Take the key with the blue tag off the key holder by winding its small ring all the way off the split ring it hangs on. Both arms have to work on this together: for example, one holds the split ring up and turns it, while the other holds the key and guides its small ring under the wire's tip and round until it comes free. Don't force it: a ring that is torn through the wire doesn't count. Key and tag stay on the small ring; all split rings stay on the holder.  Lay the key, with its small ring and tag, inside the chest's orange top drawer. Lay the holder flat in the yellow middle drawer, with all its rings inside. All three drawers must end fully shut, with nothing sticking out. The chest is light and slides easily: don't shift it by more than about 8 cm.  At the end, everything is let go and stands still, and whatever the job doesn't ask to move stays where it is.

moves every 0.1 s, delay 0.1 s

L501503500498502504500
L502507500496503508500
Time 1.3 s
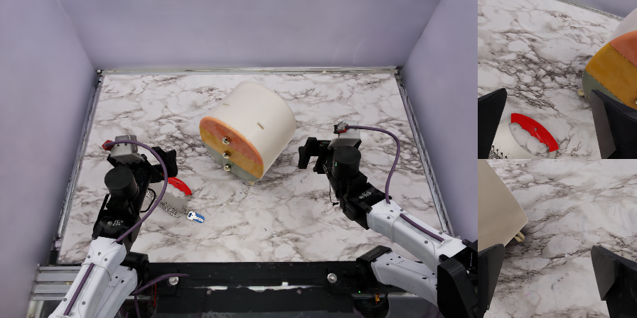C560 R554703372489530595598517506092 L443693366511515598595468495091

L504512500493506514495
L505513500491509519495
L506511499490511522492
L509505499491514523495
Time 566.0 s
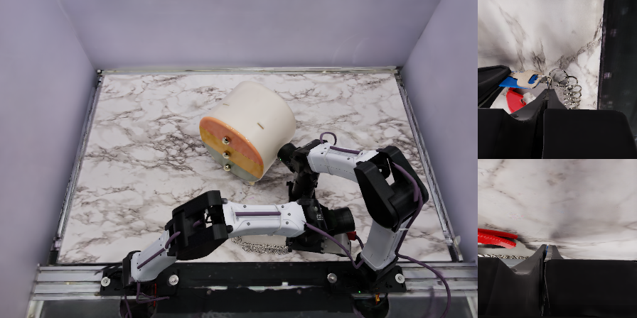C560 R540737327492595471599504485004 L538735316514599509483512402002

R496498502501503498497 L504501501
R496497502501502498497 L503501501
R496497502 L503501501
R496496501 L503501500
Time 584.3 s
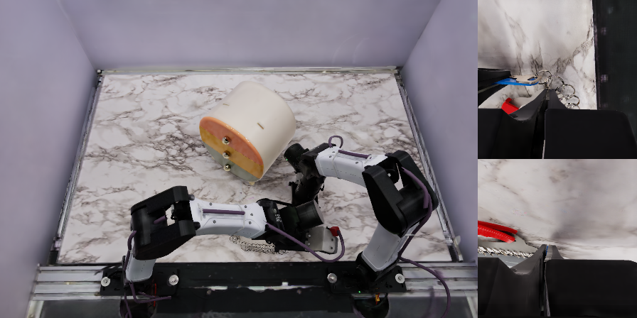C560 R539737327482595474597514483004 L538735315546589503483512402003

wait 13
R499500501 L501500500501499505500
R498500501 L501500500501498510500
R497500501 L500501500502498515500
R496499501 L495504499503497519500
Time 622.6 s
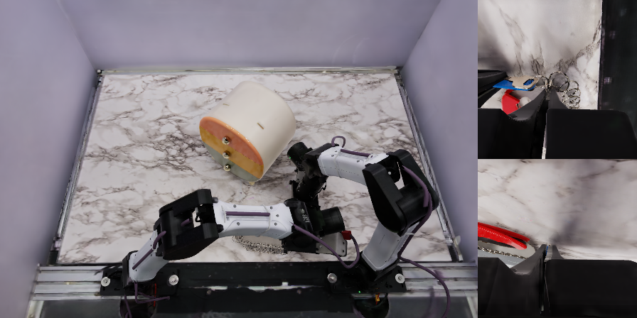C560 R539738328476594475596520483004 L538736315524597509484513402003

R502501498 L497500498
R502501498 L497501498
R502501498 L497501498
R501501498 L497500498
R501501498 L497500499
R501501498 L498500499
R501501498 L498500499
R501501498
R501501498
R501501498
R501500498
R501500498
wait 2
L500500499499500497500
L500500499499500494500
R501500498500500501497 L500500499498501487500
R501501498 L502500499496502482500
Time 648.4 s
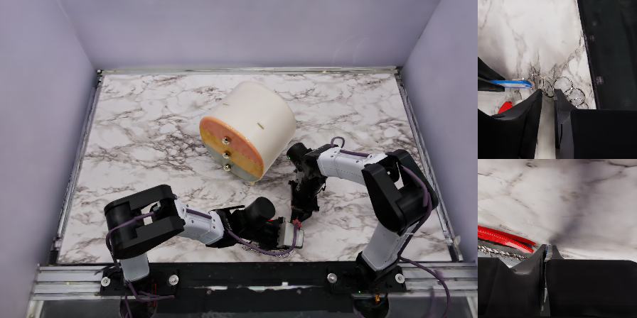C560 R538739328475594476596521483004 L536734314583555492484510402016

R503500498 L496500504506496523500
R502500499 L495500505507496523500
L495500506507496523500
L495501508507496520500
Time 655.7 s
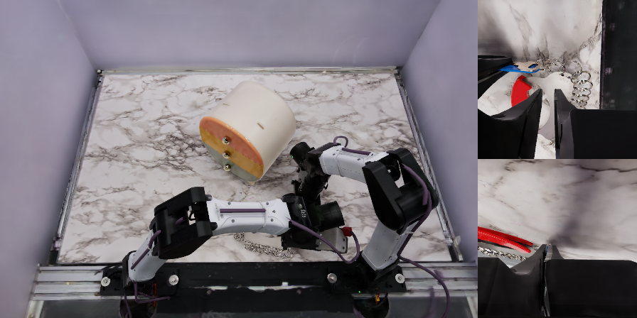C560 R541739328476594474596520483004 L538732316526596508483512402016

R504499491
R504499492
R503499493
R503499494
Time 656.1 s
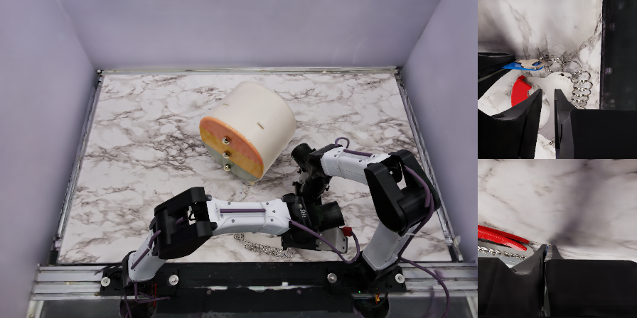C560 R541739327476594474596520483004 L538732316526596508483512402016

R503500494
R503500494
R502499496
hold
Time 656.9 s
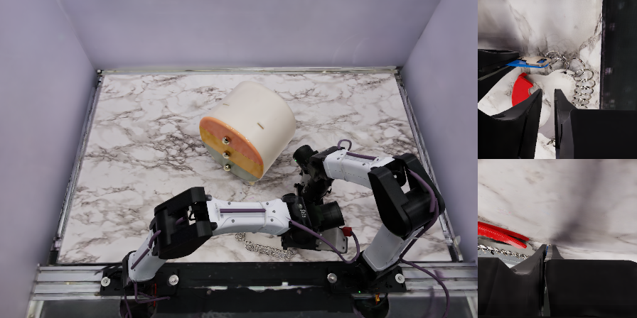C560 R542738326476594475596520483004 L538732316526596508483512402016

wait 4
R500499499
R500498499
R500496499
R500495499
R500493498
R500492498
R501492498
R501492497
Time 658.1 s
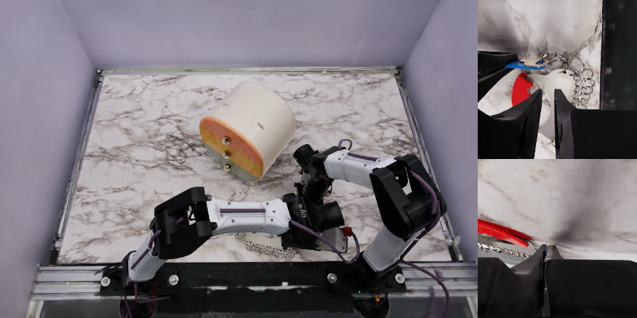C560 R542738326475594476596521483004 L538732316526596508483512402016

R501492497
R500492498
R500493498
R500494499
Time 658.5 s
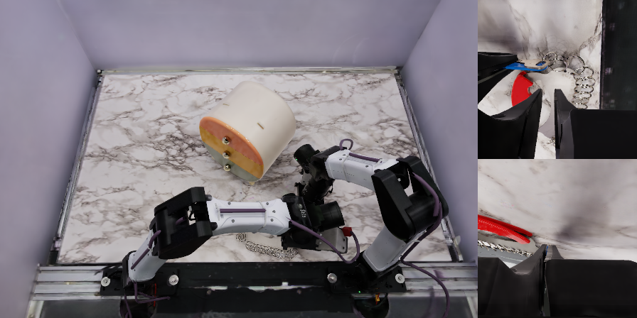C560 R542737326475594476596521483004 L538732316526596508483512402016

R500494500
R500495500
R500495500
R499495501
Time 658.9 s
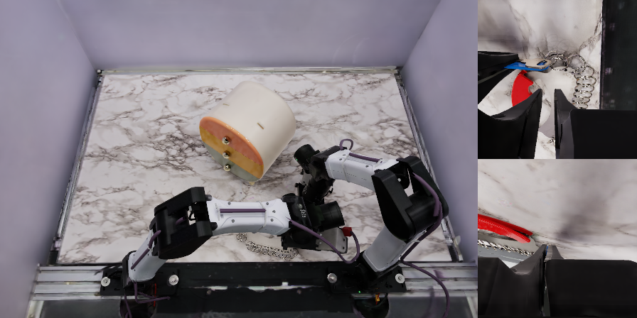C560 R543737325476594475596520483004 L538732316526596508483512402016

R498495502
R498496503
R499498502
hold
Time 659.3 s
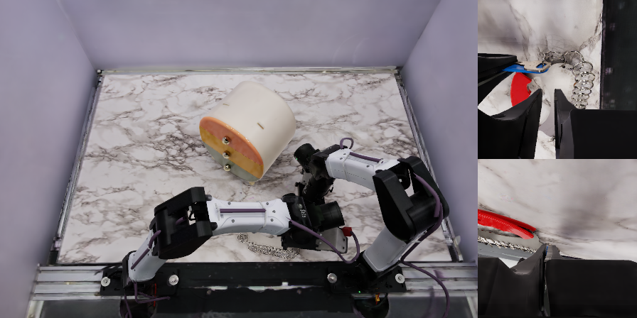C560 R543735325476594475596520483004 L538732316526596508483512402016

hold
hold
hold
hold
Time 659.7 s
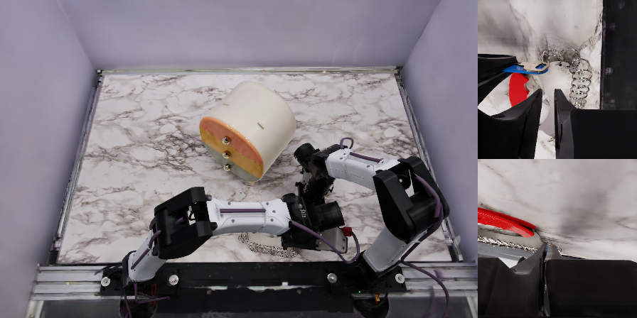C560 R543735325476594475596520483004 L538732316526596508483512402016

L501499500499500497500
L501499499499501495500
L502497497498501489500
L506491496497502484500
L512482495497502478500
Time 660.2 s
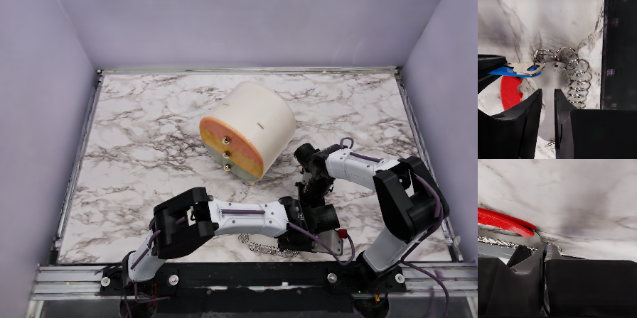C560 R543735325476594475596520483004 L535736316526596507483512402016

L519476496497503474500
L521478496497503476500
L520481496497503479500
L520483497498503484500
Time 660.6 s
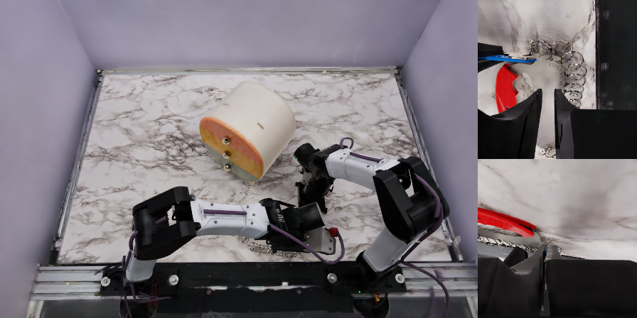C560 R543735325476594475596520483004 L535735315540591505485512402016

L516484497498503488500
L514484498499503491500
L511485498499502492500
L509485498499502493500
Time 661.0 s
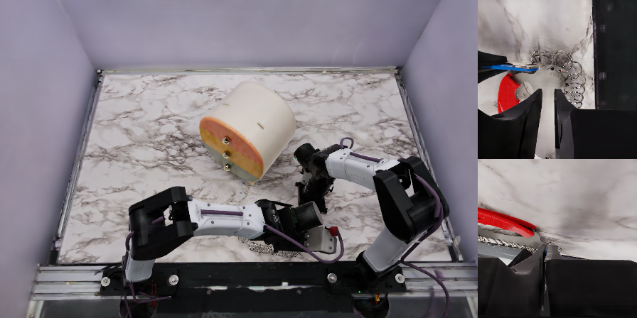C560 R543735325476594475596520483004 L537734315546588504485512402016

L508486498499502494500
L507486499499502495500
L505491499500502496500
L503496500
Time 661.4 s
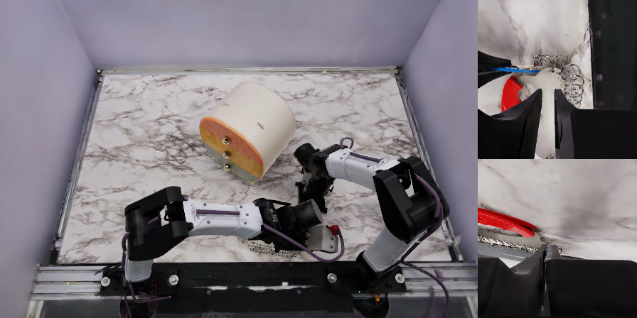C560 R542735326476594475596520483004 L538731314550586503484512402016

L502499500
hold
hold
hold
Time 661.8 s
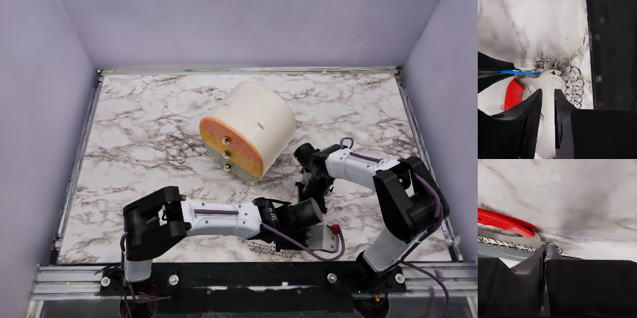C560 R542735326476594475596520483004 L539730314552585502484512402016

hold
L500502500501495500500
R500500500 L500502499502491500500
R500499500 L501502499504485499500
R499499500 L500502500505479498500
R499498500 L501502498506476497500
R499497501 L502500499507473496500
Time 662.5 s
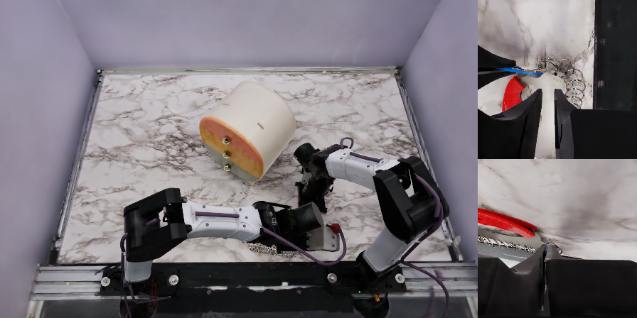C560 R542735326476594475596520483004 L539731314552585510493515401016

R499497501 L503498502508472495500
R499496502 L503497504509471494500
R499496502 L501499504509470495500
R499495502 L500501504509470495500
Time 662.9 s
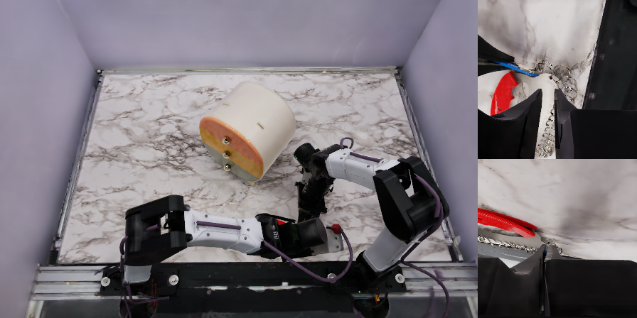C560 R542735326476594475596520483004 L540730313551582525514521403016

R499495502 L499503504508470496500
R499494502 L500505505509470496500
R499494502 L500506505509469497500
R499494502 L499506505509469498500
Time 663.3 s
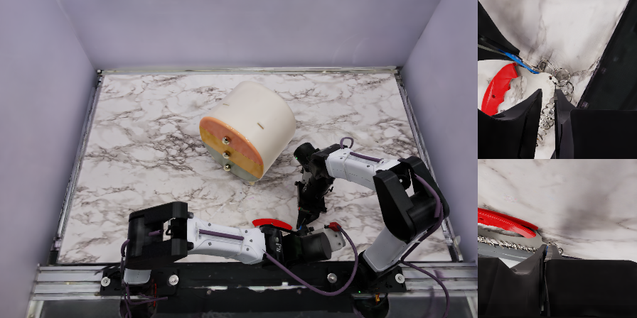C560 R542735326476594475596521483004 L540730312548577541537525411016

R499494501 L497505505508473499500
R499494501 L495504506508477499500
R500495500 L493505506507483501500
R500495500 L493505505506488502500
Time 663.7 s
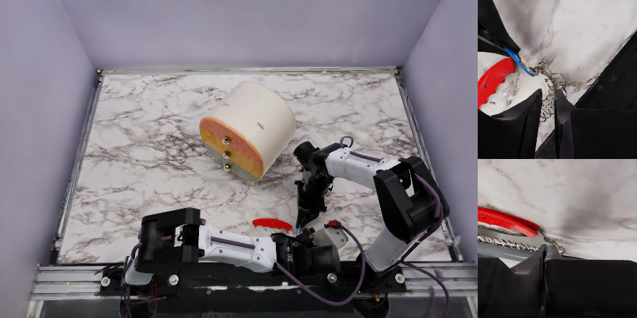C560 R542735327475594476596521483004 L541730312541574553556526421016

R500496500 L494505504505492502500
R500496500 L495504503505494502500
R500496499 L496504503505495503500
R501498499 L496504502504496503500
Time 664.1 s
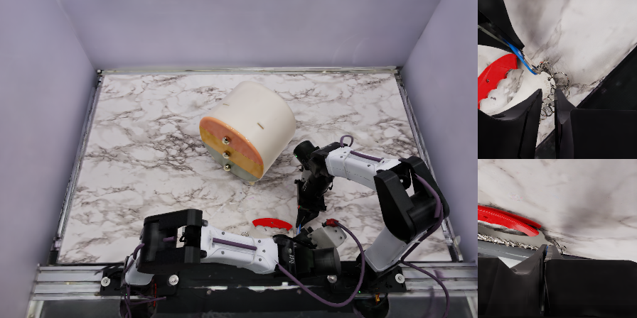C560 R542734327475594476596521483004 L540730313538573557560527425016

R501499498 L497503502503497502500
L497501502
L499499502
hold
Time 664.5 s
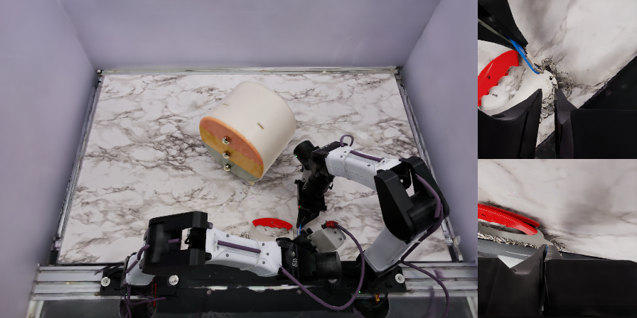C560 R542734326476594475596520483004 L539731313534572561562531428016

hold
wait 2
L502500500501498500500
R499499501 L502501500503496501500
L503502501505492502500
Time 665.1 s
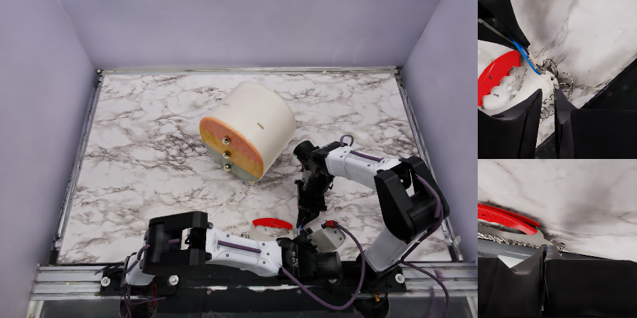C560 R542734326476594475596520482004 L540731314534571562563531429016

R499498501 L501504502507488503500
L498505504508486504500
R500498500 L496505506509484504500
L493504507510483504500
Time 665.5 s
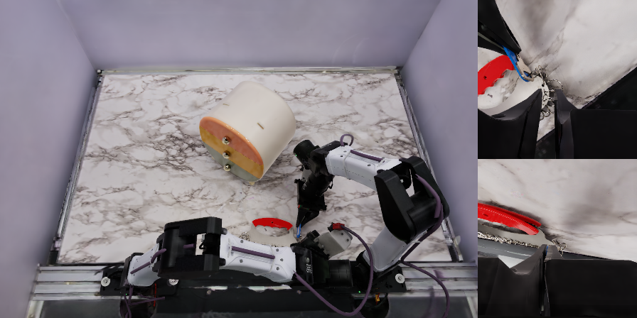C560 R542733327476594475596520483004 L543732313527568568569536437016

R500498500 L493503507510483505500
L491501506509485505500
R500498500 L489501506508488505500
L486499505506492504500
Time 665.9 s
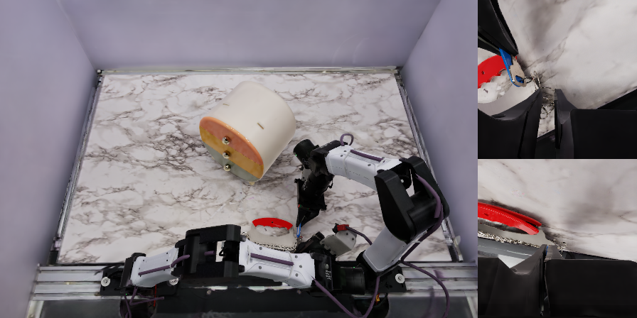C560 R542733327476594475596520483004 L545733314515563576576541450016

L487498504504495504500
L490498503503497503500
L493498502502498502500
L494500502502499502500
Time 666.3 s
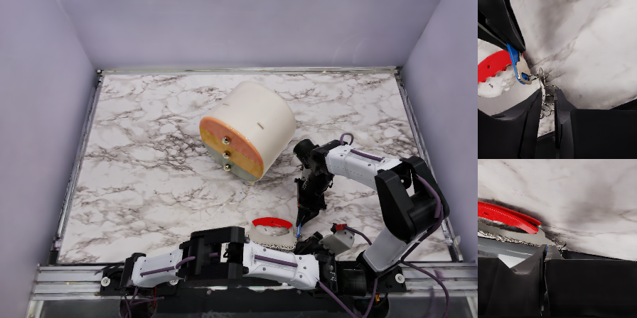C560 R542733327476594475596520483004 L543733315511561578578543456016

L495501502
L496501501
L497502500
L498502500
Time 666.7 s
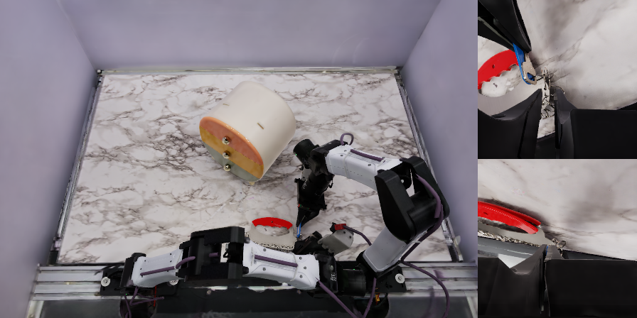C560 R542733327476594475596520483004 L542732315510560579578545457016

L498502500
L498502500
L498502500
L498502500
L498502500
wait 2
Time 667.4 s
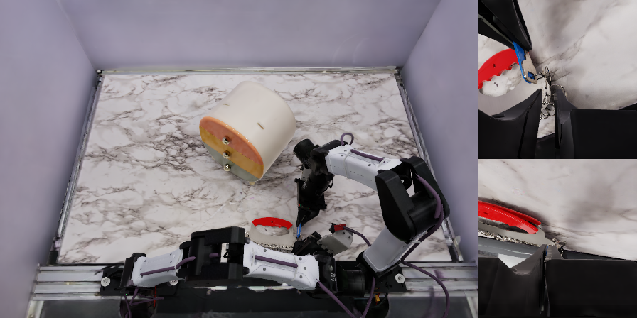C560 R542733327476594475596520483004 L542733315509560580578545457016

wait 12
L501499501
L501500502
L502501504
L502502506
L503502506
L503502506
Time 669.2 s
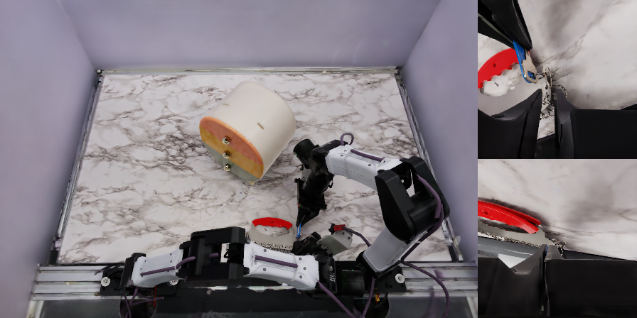C560 R542733327476594475596520483004 L542733315509560580577546457016

L503502505500500500495
L503502505500500500495
L502502505500499499495
L502502505500499499495
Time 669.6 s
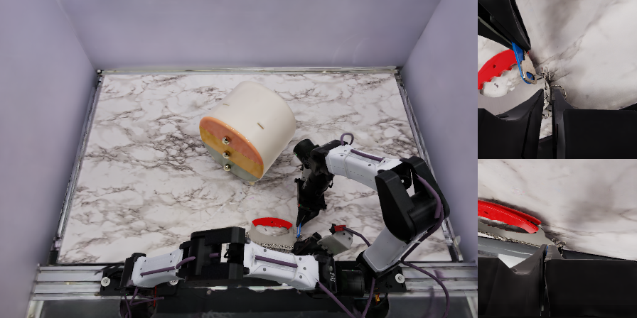C560 R542733327476594475596520483004 L542733315509560580577546456012

L502502505500499499495
L502502505500499499495
L502502504
L502502503
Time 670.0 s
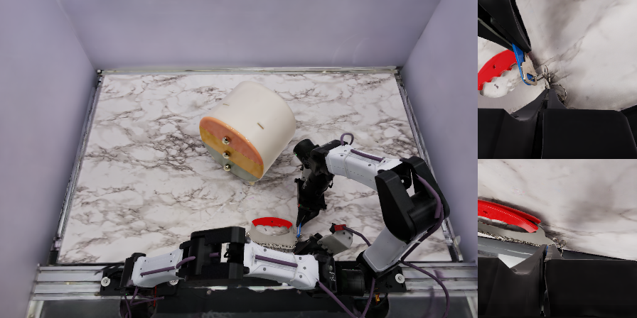C560 R542733327476594475596520483004 L542733316509560580577546456001

L501502502
L501502500
hold
hold
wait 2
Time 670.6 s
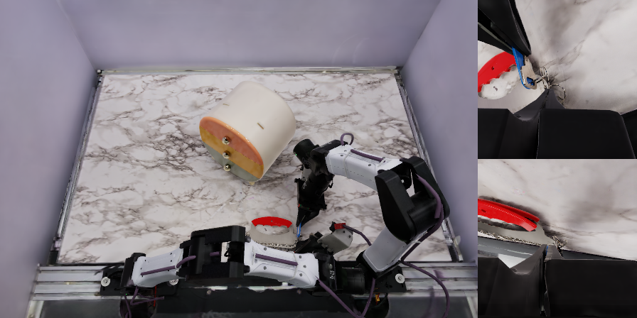C560 R542733327476594475596520483004 L542733316509560580578546457000

hold
hold
hold
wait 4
L500500499499500500509
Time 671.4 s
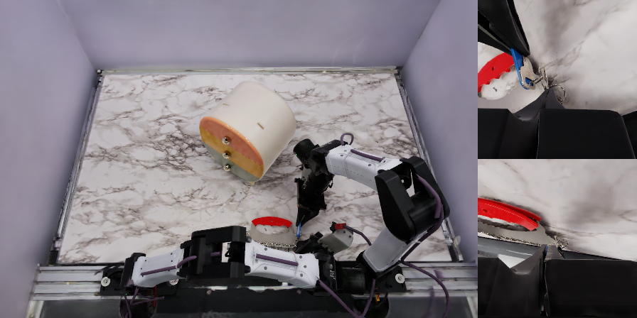C560 R542733327476594475596520483004 L543733316509559580578546457000

L500499500499500500509
L500499499499500500509
L500498499
L500497498
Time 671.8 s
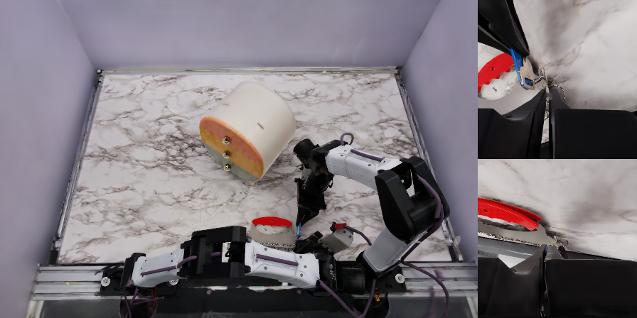C560 R542733327476594475596520483004 L543733316510559580578546457008

L501495498
L501494498
L501494497
L501494498
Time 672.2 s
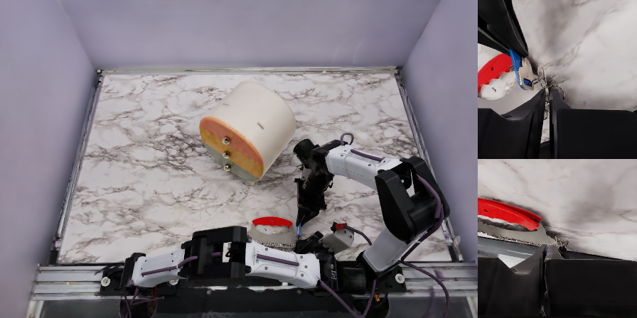C560 R542733327476594475596520483004 L543733316509559580578546457009

L501494498
L501494498
L500494498
L500495498
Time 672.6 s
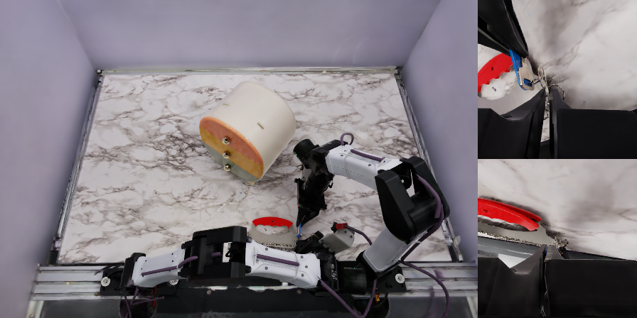C560 R542732327476594475596520483004 L543733316509560580577546456009

L500496498
L501496499
L501496499
L501496499
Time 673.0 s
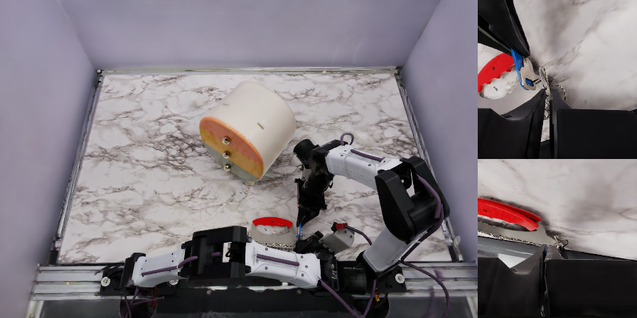C560 R542732327476594475596520482004 L543733316509560580577546457009

L501496499
L501496499
L501496500
L501496500
L501496500
L501496500
L501497500
L501496500
L501497500
L501497500
L501498500
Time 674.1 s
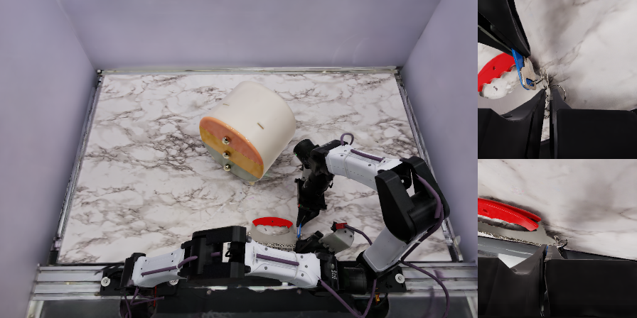C560 R542732327476594475596520482004 L543733316509560580578546457009

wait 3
R500501502
R500501503
R500502505
R500503506
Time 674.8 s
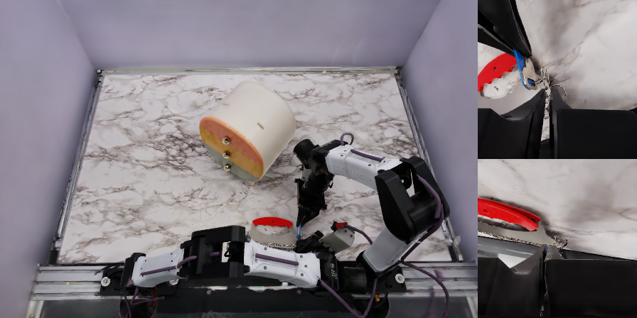C560 R542732327476594475596520482004 L543732316509560580578545457009

R500504506
R501506506
R501507505
R501508505
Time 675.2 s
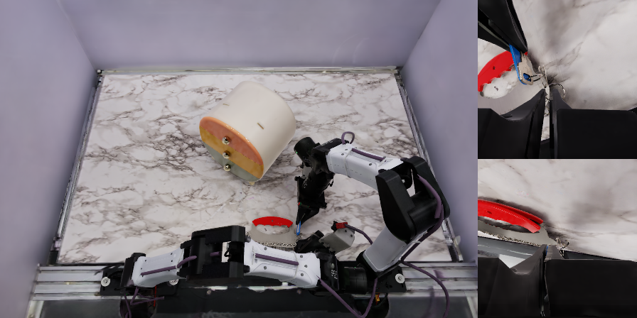C560 R542732329475594476596521482004 L543732316509560580578545457009

R501508504
R501507503
R501507502
R501506502
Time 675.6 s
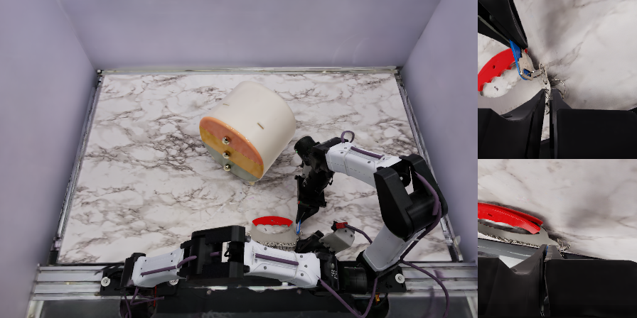C560 R542733330475594476596521482004 L543732316509560580578545457009

R501506501
R501505501
R501503500
hold
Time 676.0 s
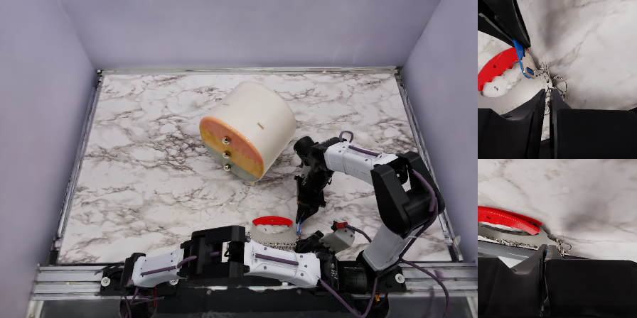C560 R542734330476594475596520483004 L543732316509560580578545457009

hold
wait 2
L500500501497500501500
L500500503495499500500
L500500505490499500505
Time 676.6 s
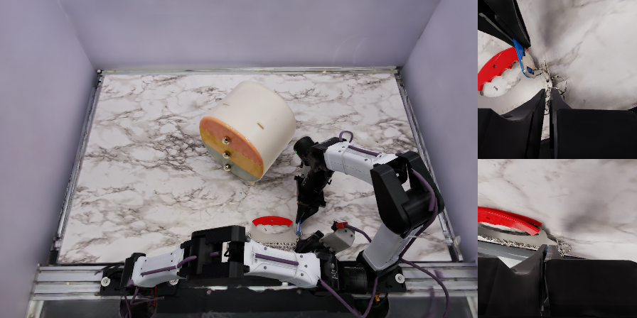C560 R542734330476594475596520483004 L544732316510561579578544456009

L498501508487499501505
L497499508489499501500
L499496505493500500500
L499495500496501500500
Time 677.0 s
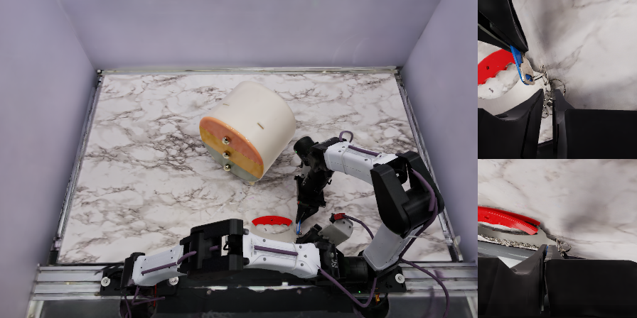C560 R542734330476594475596521483004 L543733318508568573580540455013

L500496498
L499495499
L500495499
L500495500
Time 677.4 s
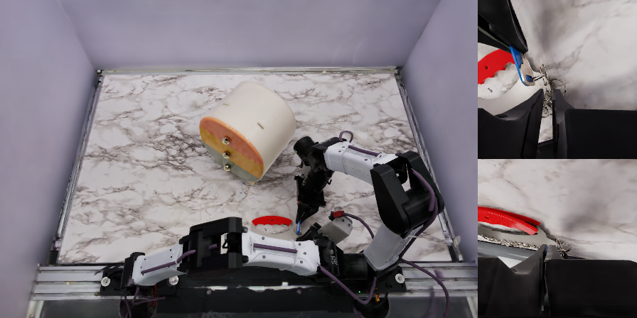C560 R542734330476594475596521483004 L543733318508570571580539454013

L499496500
hold
hold
L499502500
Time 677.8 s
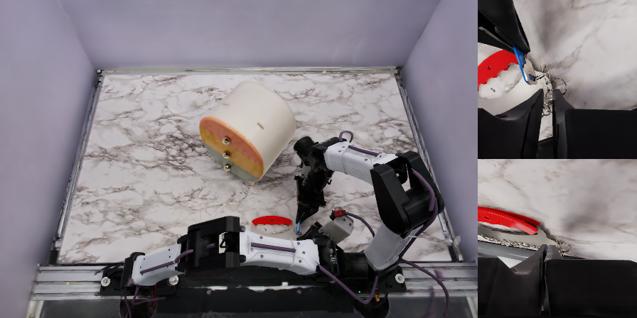C560 R542734330476594475596521483004 L544732318509570571579538453013

L499502500
L499502500
L499502500
L499502500
L499502500
hold
L499502500
hold
L499502500
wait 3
L499502500
hold
R500500501
R501501502501500499497
R501501504
R501502505
R501502507
R501502508
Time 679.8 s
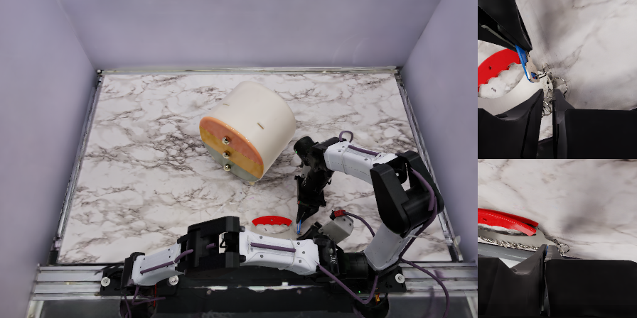C560 R542734330477594475597519483004 L543732318509570571579538452013

R500501508
R500501507
R500500506
R500500504
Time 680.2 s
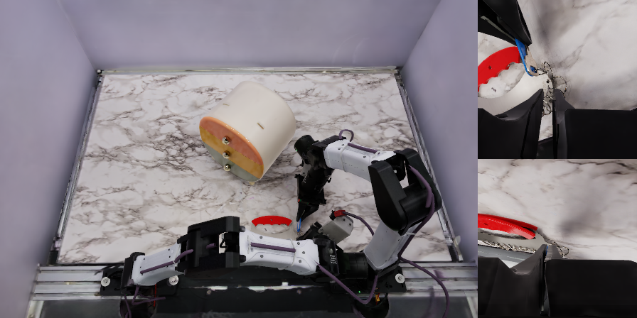C560 R543735332477594475596519482004 L543732318509570571579539452013

R500500503
R499500503
R499500503
R499500502
hold
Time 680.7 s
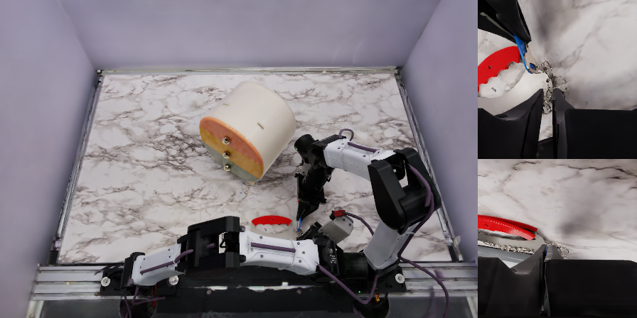C560 R543735332477594475597519483004 L543732318509570571579539452013

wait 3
L500501502
L500501503498500500500
L500502504497501499500
L499503505495501498500
L501502507494501497500
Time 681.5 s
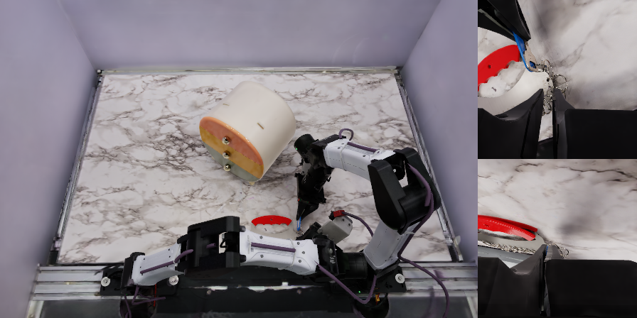C560 R543735333477594476597520483004 L542733318508570571578540452013

L506497507493501494500
L506497505494500495500
L506497504495500495500
L506497502497501496500
